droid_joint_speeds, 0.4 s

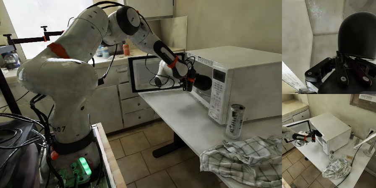R joints 42 55 -23 -87 -151 138 93, 812 290 162, 99 11 -10, -11 7 -99, 8. Camera 57 -482 516, 35 84 -42, 90 -42 -9

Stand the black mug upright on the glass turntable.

[0.00, -0.05, 0.00, -0.02, -0.01, 0.04, -0.01, 1.00]
